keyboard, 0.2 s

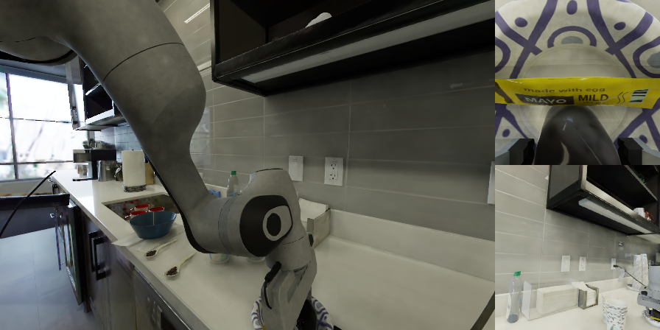R 103 324 352, 22 97 -14, 52 0 86, 64. Camera 360, 0 9 100, 100 0 0

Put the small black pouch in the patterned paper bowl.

> a4 r13 w2
